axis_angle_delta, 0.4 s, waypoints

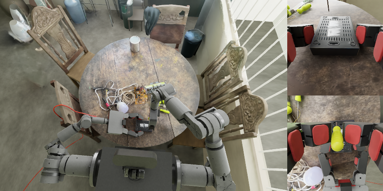R 354 -77 128, -1 -1 -100, -100 1 1, 2. L 324 -3 24, 6 -90 -43, -100 -4 -5, 74. Camera 28 -24 1317, 40 2 -91, 8 -100 1

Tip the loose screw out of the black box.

right position: 0.9 0.2 -0.1; rotation: 0.55 -0.78 -0.29 0.5; gripper: 0.0
left position: 0.0 0.0 0.0; gripper: 6.2
